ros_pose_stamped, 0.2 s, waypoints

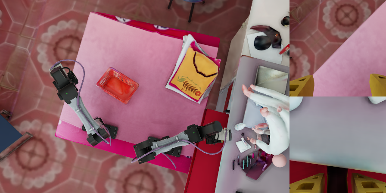R 125 -454 188, 15 -72 -68, -98 -19 -1, 23. L 179 391 287, 36 40 -84, 75 -66 0, 54. Camera -100 -104 1957, 18 5 -98, 27 -96 0
right_pose: {position: {x: 0.1245, y: -0.4537, z: 0.1879}, orientation: {x: 0.705, y: -0.585, z: 0.313, w: 0.251}}
right_gripper: {position: 0.0230}
left_pose: {position: {x: 0.1789, y: 0.3906, z: 0.2866}, orientation: {x: -0.876, y: -0.394, z: -0.255, w: 0.114}}
left_gripper: {position: 0.0540}

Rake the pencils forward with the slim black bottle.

right_pose: {position: {x: 0.1089, y: -0.4127, z: 0.1681}, orientation: {x: 0.754, y: -0.569, z: 0.251, w: 0.211}}
right_gripper: {position: 0.0000}
left_pose: {position: {x: 0.1793, y: 0.3902, z: 0.2863}, orientation: {x: -0.877, y: -0.393, z: -0.253, w: 0.111}}
left_gripper: {position: 0.0547}
